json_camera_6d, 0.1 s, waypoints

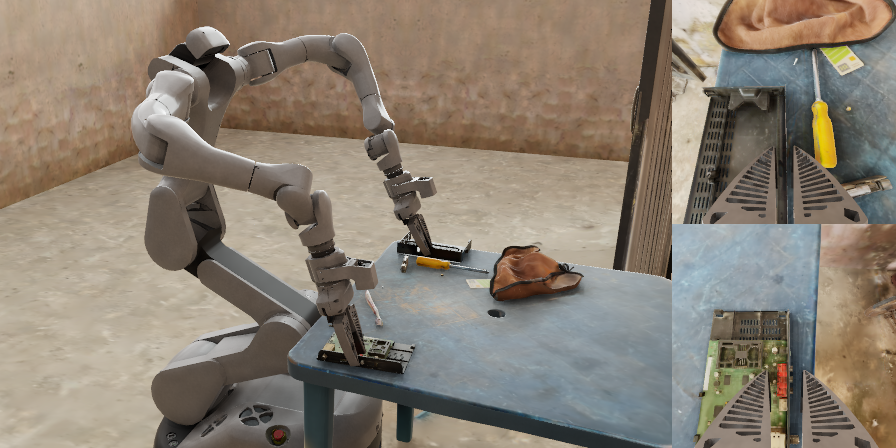R 44 280 1551, 29 93 24, -30 33 -89, 41. L 269 73 2117, 40 90 15, -39 32 -86, 20. Camera 824, 0 -94 -34
{"right": {"position": [0.044, 0.280, 1.551], "rotation": [0.908, -0.186, -0.375, -0.301, 0.331, -0.894], "gripper": 0.041}, "left": {"position": [0.269, 0.073, 2.117], "rotation": [0.826, -0.287, -0.484, -0.394, 0.320, -0.862], "gripper": 0.020}}

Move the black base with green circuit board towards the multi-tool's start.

{"right": {"position": [0.044, 0.282, 1.552], "rotation": [0.908, -0.187, -0.374, -0.301, 0.330, -0.895], "gripper": 0.039}, "left": {"position": [0.269, 0.074, 2.117], "rotation": [0.821, -0.285, -0.494, -0.407, 0.315, -0.857], "gripper": 0.021}}
